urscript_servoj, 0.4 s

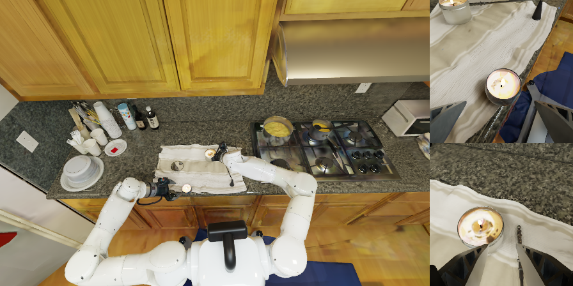R joints 2 -56 -4 -94 125 27 -50, 618 -9 109, 68 22 -69, 30 -95 -1, 30. L joints 34 1 -27 -106 -54 24 -53, 409 243 81, 33 -64 -70, -88 -47 0, 77. Camera -109 32 1116, 63 -2 -78, -6 -100 -2
servoj([0.0349, -0.9739, -0.0724, -1.6397, 2.1769, 0.4707, -0.8777]) # right
rq_move(157) # right
servoj([0.5863, 0.0209, -0.4767, -1.8480, -0.9410, 0.4114, -0.9219]) # left
rq_move(2) # left

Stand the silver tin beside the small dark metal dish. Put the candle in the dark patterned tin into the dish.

servoj([0.0369, -0.9955, -0.0773, -1.6108, 2.1699, 0.4862, -0.8707]) # right
rq_move(156) # right
servoj([0.5908, 0.0427, -0.4708, -1.8629, -0.9455, 0.3933, -0.9254]) # left
